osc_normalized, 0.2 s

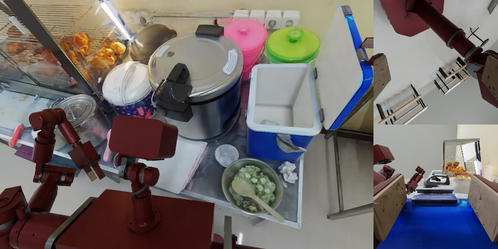R 632 -464 515, 8 100 4, 100 -8 -3, 51. L 389 345 128, -61 -47 -64, 1 -81 59, 74. Base. Head -10 66. Camera 228 -160 841, 50 20 -84, 15 -98 -15

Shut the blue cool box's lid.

[-0.003, 0.002, -0.005, -0.003, 0.004, 0.002, -0.06, 0.000, 0.000, 0.000, 0.000, 0.000, 0.000, -1.00, 0.000, 0.000, 0.000, 0.000, 0.000]
